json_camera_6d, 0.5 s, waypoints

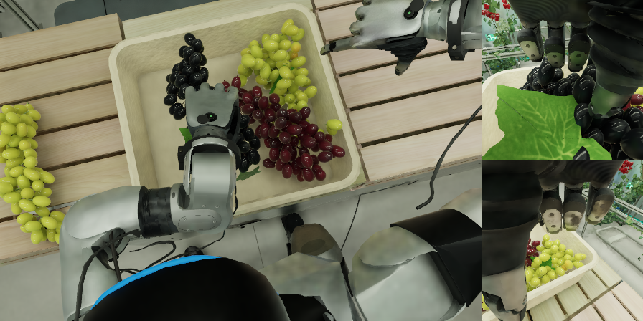R 179 -146 558, 11 15 98, 95 26 -14, 89, tips -18 -55 135, -19 -168 127, 3 -89 86, 15 -87 85, 32 -94 83. L -21 -61 608, 15 14 98, -5 -99 15, 43, tips -1 79 134, -3 137 137, 9 87 86, 22 90 85, 38 96 78. Camera 1022, 0 -21 -98
{"right": {"position": [0.179, -0.146, 0.558], "rotation": [0.279, -0.953, 0.119, 0.955, 0.261, -0.144], "gripper": 0.089, "thumb": [-0.018, -0.055, 0.135], "index": [-0.019, -0.168, 0.127], "middle": [0.003, -0.089, 0.086], "ring": [0.015, -0.087, 0.085], "little": [0.032, -0.094, 0.083]}, "left": {"position": [-0.021, -0.061, 0.608], "rotation": [-0.987, 0.071, 0.142, -0.050, -0.987, 0.150], "gripper": 0.043, "thumb": [-0.001, 0.079, 0.134], "index": [-0.003, 0.137, 0.137], "middle": [0.009, 0.087, 0.086], "ring": [0.022, 0.090, 0.085], "little": [0.038, 0.096, 0.078]}}

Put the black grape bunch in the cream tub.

{"right": {"position": [0.179, -0.146, 0.558], "rotation": [0.278, -0.953, 0.120, 0.955, 0.260, -0.145], "gripper": 0.093, "thumb": [-0.018, -0.056, 0.135], "index": [-0.019, -0.168, 0.127], "middle": [0.003, -0.089, 0.086], "ring": [0.015, -0.087, 0.085], "little": [0.032, -0.094, 0.083]}, "left": {"position": [-0.013, -0.050, 0.666], "rotation": [-0.990, 0.109, 0.089, -0.096, -0.985, 0.140], "gripper": 0.000, "thumb": [-0.001, 0.078, 0.134], "index": [-0.003, 0.137, 0.137], "middle": [0.009, 0.087, 0.086], "ring": [0.022, 0.090, 0.085], "little": [0.038, 0.096, 0.078]}}
